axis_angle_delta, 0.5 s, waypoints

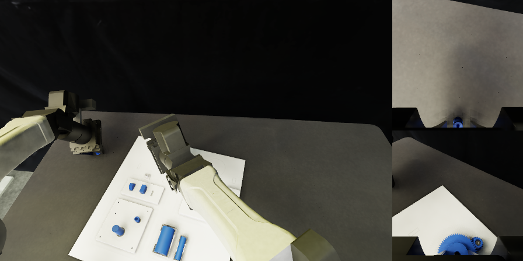R 499 112 41, 64 50 -59, 61 -79 0, 30. L 518 360 14, 45 11 -89, 23 -97 0, 33. Camera 198 -25 569, 62 9 -78, 10 -99 -3

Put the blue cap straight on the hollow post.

right position: 0.1 0.0 -0.3; rotation: -0.53 0.84 -0.03 3.8; gripper: 0.0
left position: 0.0 0.0 0.3; rotation: 0.15 -0.99 0.07 0.3; gripper: 3.3
